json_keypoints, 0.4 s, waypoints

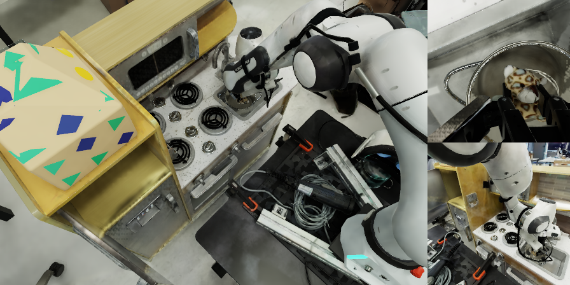R 629 -198 -13, -2 1 -100, 35 94 0, 29. Camera 191 364 976, 33 -30 -89, -68 -74 0
{"arm": {"points": [631.1, -198.9, 106.5, 620.2, -220.6, -13.5, 637.0, -175.0, -13.4]}}

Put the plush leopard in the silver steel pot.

{"arm": {"points": [634.1, -200.2, 85.7, 631.2, -209.4, -34.3, 638.2, -190.6, -34.3]}}
